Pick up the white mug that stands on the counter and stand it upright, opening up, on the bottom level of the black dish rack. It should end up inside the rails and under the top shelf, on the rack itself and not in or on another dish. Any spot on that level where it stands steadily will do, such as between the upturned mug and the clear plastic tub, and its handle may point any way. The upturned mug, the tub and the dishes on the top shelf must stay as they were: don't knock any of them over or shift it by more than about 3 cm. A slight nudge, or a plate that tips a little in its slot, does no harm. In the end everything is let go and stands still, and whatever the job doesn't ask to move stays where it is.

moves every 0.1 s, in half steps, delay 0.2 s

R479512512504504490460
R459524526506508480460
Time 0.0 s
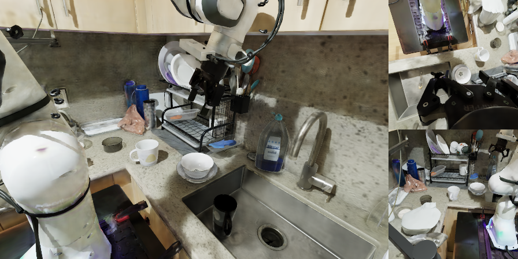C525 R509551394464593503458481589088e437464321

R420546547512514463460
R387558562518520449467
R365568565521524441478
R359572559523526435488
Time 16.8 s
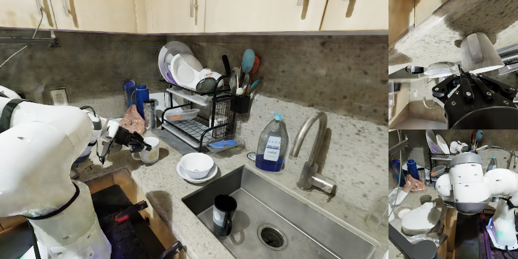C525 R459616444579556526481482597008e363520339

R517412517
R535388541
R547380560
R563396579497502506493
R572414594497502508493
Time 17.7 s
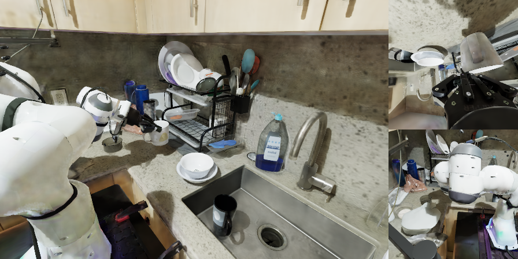C525 R474596459581554525482483597008e369515351

R558468597501496507493
R541474580501496507493
R522476557501494507493
R511474543501494504493
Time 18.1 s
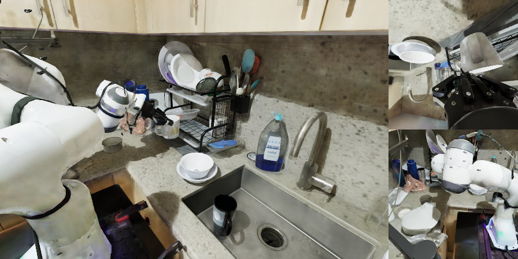C525 R484595471581555523483484597008e375515364

R505472531501494504493e515484510
R504472527501496504493
R507470524503496506493
R508470523503496506493
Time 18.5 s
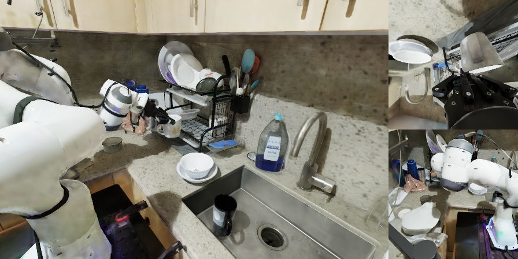C525 R484595473580555524482484597008e377515367

R510472521504498504493
R508478514
R504488507
R500496503
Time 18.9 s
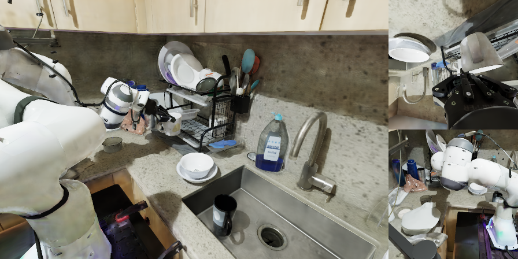C525 R485592476579555525481483597008e377514368

hold
R496502499
R497502497
R497502497
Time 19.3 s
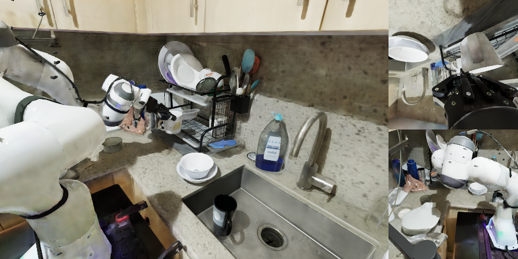C525 R486591476579556525481482597008e378513368

R497502497
R497502497
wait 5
R503500497
R503500497
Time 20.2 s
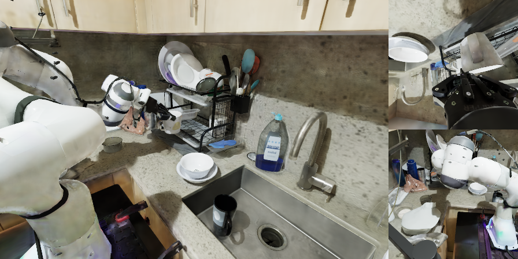C525 R485591476578557526481483597008e378513368

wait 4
R521498524
R542498549
R575498583
R600500612
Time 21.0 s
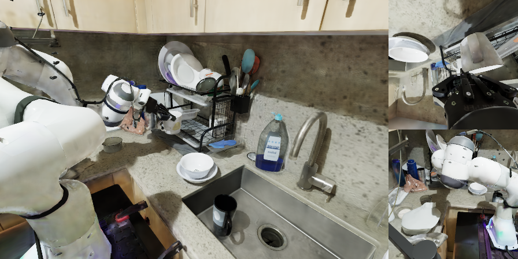C525 R486591477579556525481482597008e380514371

R616500622
R620500623
R612508615
R600518606
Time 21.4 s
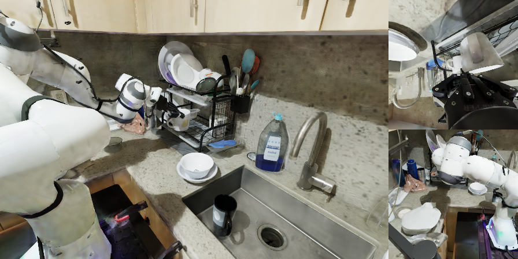C525 R500591490579556525483482597008e389517382

R577530587
R558538571
R535536553
R519530540
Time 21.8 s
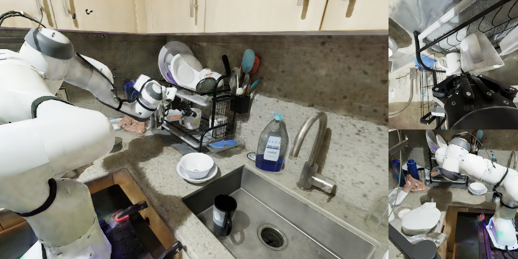C525 R514596500579557525483482597008e401522393

R510518530
R505508526
R505502523
R507502518
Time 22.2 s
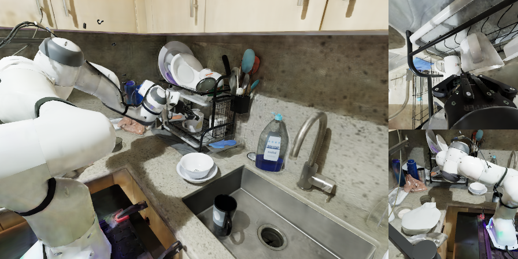C525 R515600503579556525481484597008e404526396

R508502517
R508502517
R508502517
R508502514
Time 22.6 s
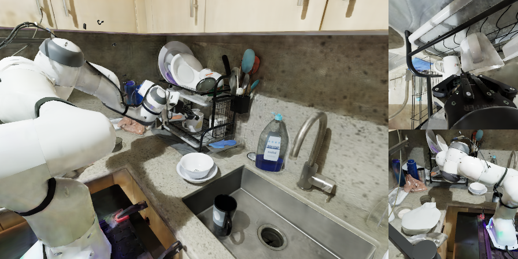C525 R515600503579556525481484597008e404526397

R506502509
R501502504
hold
hold
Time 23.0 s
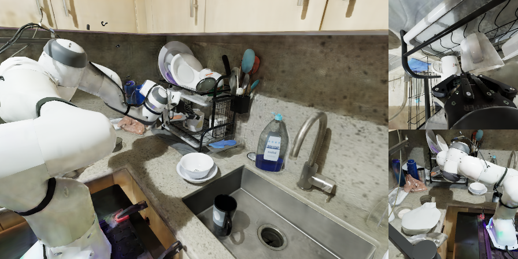C525 R516601505579556526481482597008e406527397

R497500497
R497500497
R499500496
R499500496
R499500496
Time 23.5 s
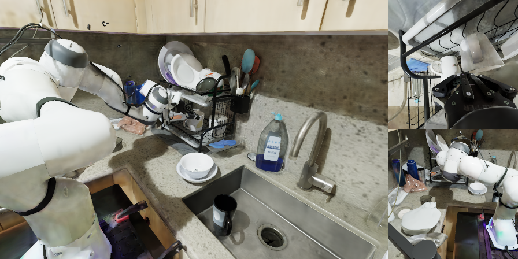C525 R516601506579556526481482596008e406527398

R499500496
R499500496
R499500496499500501525
R499500496499500501525
R499500496499500501524
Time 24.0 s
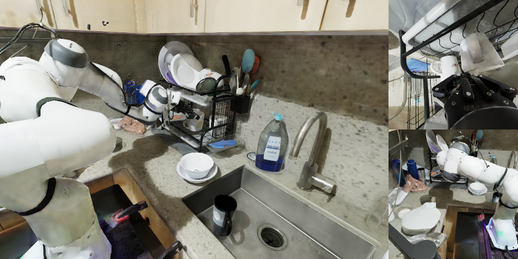C525 R516601506579556526481482597008e406527398

R499500496499500501514
hold
hold
hold
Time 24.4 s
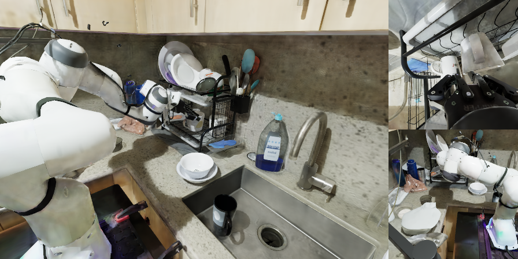C525 R516601505579556525481482597033e406527398

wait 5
R499484496
R500468497
R485454493
R470444490
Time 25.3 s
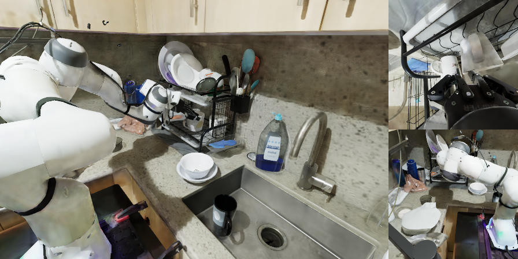C525 R516600506578557526481482597033e406525397

R432444479
R400448472
R386456469
R389464466
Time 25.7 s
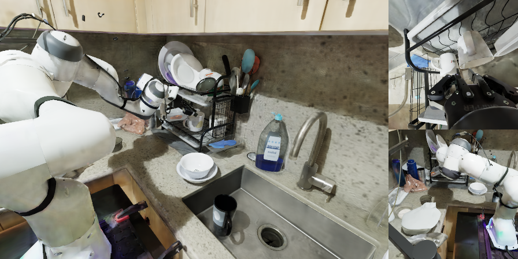C525 R508593505578557526481483597033e402521393

R420474469
R451478475504504496500
R483482486504504496500
R503484492506504497500
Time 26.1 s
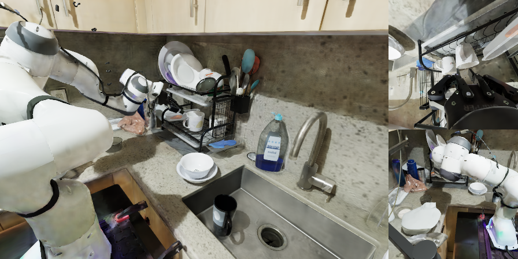C525 R491590501577558525480485597033e392517386

R511484497506504497500
R510484499506504497500e493510498
R507484502506504497500
R506486503506504497500
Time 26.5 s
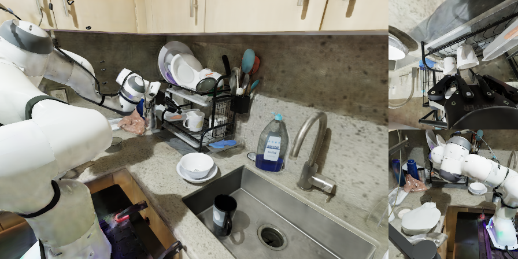C525 R491589500578558525480485597033e391517384

R503488503506502497500
R500494503
hold
hold
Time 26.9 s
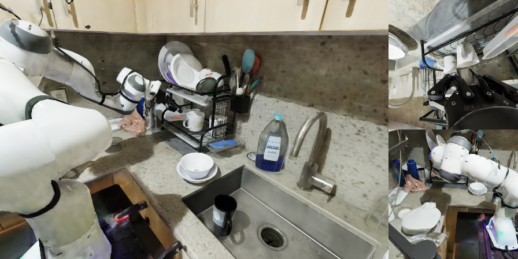C525 R492588500578558525481483597033e391517384

hold
R506500500
R504500501
hold
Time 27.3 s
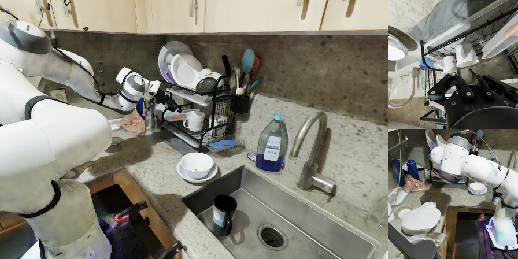C525 R491588500578557525481483597033e390517384

hold
hold
hold
hold
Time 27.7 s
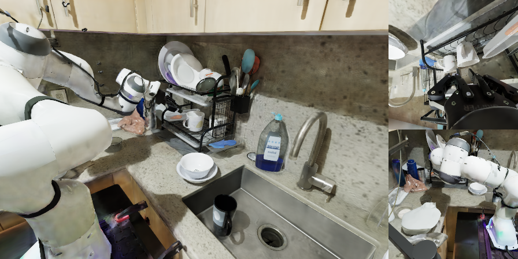C525 R492588500579556525481483597033e390518384

hold
hold
hold
hold
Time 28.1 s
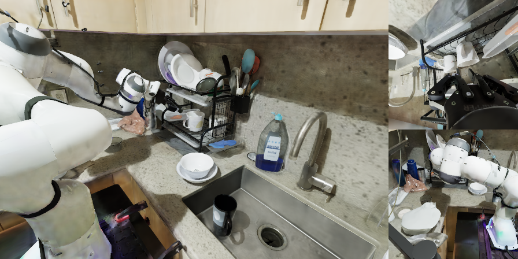C525 R492588500579556525481483597033e390518384

hold
hold
hold
hold
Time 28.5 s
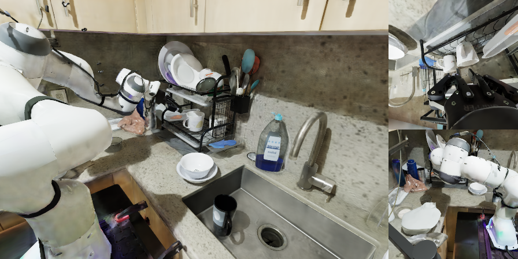C525 R492588500579556525481483597033e390518384

hold
hold
hold
hold
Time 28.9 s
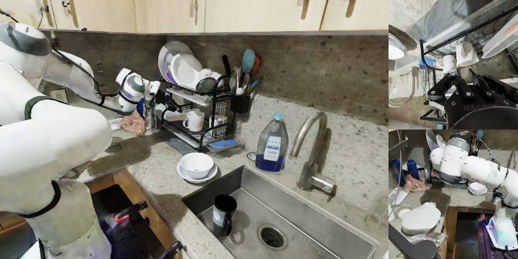C525 R492587500579556526481483597033e390518384

done
